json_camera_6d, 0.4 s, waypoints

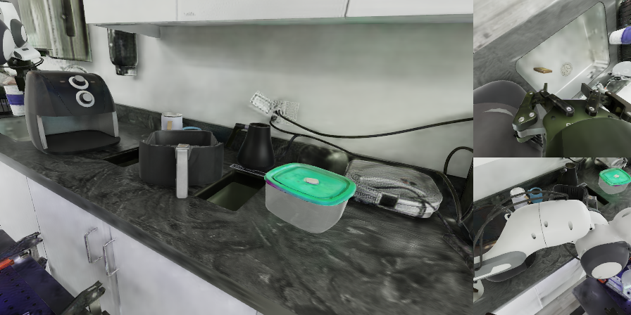R -888 -278 1004, -23 75 63, -39 -66 64, 85. Camera 336, 8 -93 -35
{"arm": {"position": [-0.888, -0.278, 1.004], "rotation": [-0.893, 0.100, -0.440, -0.391, -0.658, 0.644], "gripper": 0.085}}

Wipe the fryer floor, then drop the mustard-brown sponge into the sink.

{"arm": {"position": [-0.887, -0.302, 0.985], "rotation": [-0.893, 0.098, -0.440, -0.389, -0.660, 0.643], "gripper": 0.088}}
